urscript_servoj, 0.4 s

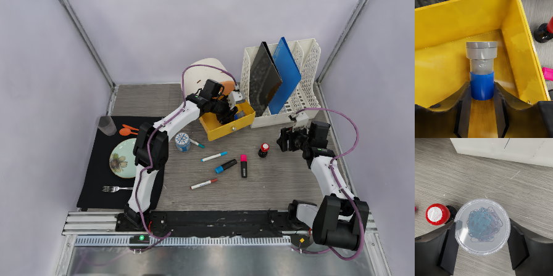R joints -11 65 36 -11 -26 -16, 316 -296 113, 76 31 -57, 34 -94 -5, 58. L joints -35 127 110 -29 34 29, 420 -80 127, 15 -79 -59, -98 -20 2, 27. Camera -160 8 963, 50 3 -87, 0 -100 -3
servoj([-0.1950, 1.1367, 0.6256, -0.1834, -0.4620, -0.2856]) # right
rq_move(89) # right
servoj([-0.6022, 2.2166, 1.9231, -0.5072, 0.6004, 0.5103]) # left
rq_move(178) # left

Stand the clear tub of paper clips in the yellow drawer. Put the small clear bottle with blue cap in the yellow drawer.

rq_move(205) # right
servoj([-0.6023, 2.2258, 1.9142, -0.4903, 0.5890, 0.5087]) # left
rq_move(142) # left
